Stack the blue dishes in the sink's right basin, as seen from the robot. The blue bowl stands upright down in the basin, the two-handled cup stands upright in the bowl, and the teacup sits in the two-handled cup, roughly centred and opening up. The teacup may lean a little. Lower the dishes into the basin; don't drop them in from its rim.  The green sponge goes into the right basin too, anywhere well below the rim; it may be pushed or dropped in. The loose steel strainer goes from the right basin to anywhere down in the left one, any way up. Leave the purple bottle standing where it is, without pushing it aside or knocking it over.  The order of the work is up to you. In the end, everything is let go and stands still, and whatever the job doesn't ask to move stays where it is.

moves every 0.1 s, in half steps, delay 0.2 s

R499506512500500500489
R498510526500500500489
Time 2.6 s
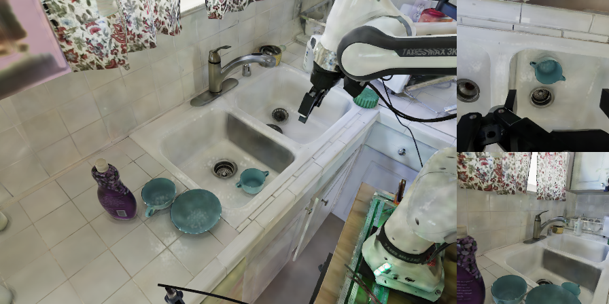C547 R555638413490599506439499421088e646560323

R499524552500500500480
R499534576502500500488
R500538590502498498490
R501542598502498498488
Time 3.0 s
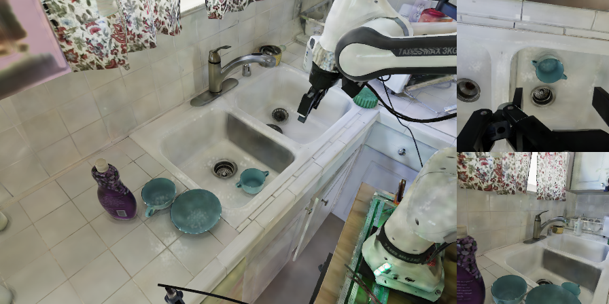C547 R554639416489599506438498421071e644559325

R504544602504498496488
R505544600504498496488
R507546600506498495486
R507548598506498497489
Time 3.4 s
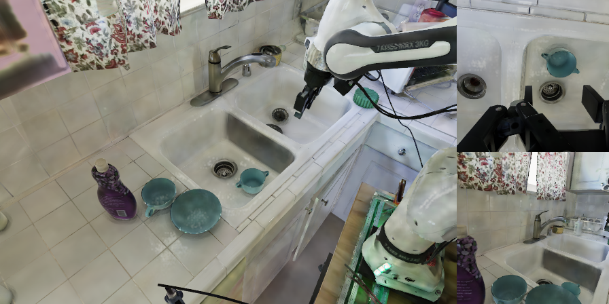C547 R554646427488599507438498422055e638555333

R507548596506498497492
R509550594506498497488
R509552594506498497488
R508552590506500497491
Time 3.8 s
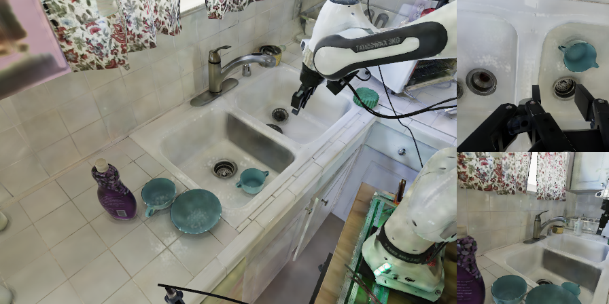C547 R555653440488599509437500422041e629553341

R506554590
R506556590504500500500
R504556588504500502500
R506558588506500501500
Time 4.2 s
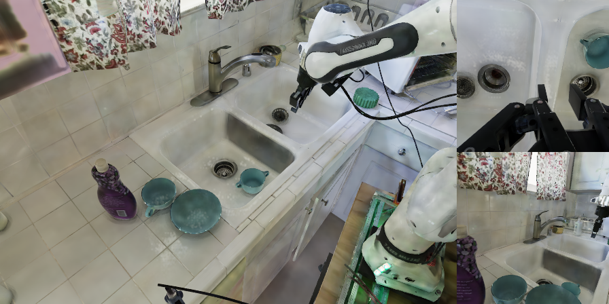C547 R556661451490599512436503423030e621552349

R506560588506500501500
R508558586506500499500
R508560588506500499500
R508562590508500499500
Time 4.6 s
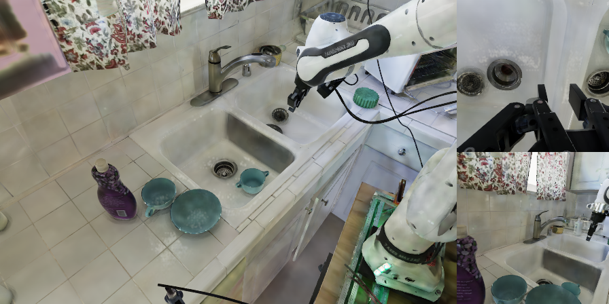C547 R557670463489598515435504424030e612553358

R508560588508500501500
R508562590508502499500
R508564590508502499500
R508562588506500499500
